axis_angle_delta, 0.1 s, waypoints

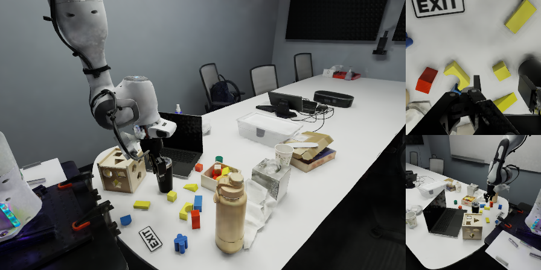R 402 -65 167, 8 -1 -100, 15 99 0, 50. Camera 118 -656 629, 58 69 -44, 76 -64 -2

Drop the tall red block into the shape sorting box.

position: 2.0 -6.9 -3.0; rotation: -0.11 -0.35 -0.93 13.5; gripper: 5.6
